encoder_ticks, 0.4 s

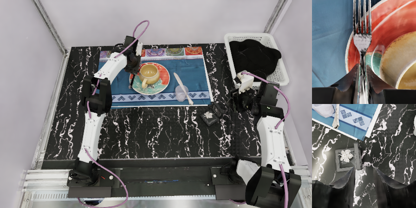R joints -16 57 43 -31 -33 -27, 278 -302 173, 73 35 -59, 43 -90 -1, 26. L joints -17 142 125 -44 -1 -3, 542 136 53, 48 -13 -87, -25 -97 0, 9. Camera -196 4 982, 50 2 -87, -1 -100 -3
1868,2698,2539,1699,1678,1742,26,1850,3667,3474,1548,2035,2018,9

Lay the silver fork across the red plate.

1868,2698,2539,1699,1678,1742,26,1853,3661,3462,1568,2036,2018,0
